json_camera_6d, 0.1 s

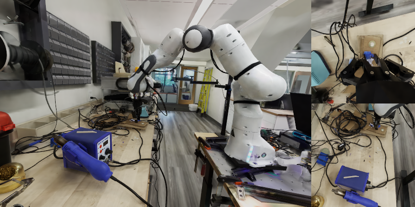R -136 125 922, -1 98 21, -25 20 -95, 37. Camera 361, 5 -98 -19
{"arm": {"position": [-0.136, 0.125, 0.922], "rotation": [0.968, 0.059, -0.246, -0.253, 0.204, -0.946], "gripper": 0.037}}

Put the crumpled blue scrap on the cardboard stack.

{"arm": {"position": [-0.147, 0.124, 0.921], "rotation": [0.971, 0.088, -0.223, -0.235, 0.167, -0.957], "gripper": 0.000}}
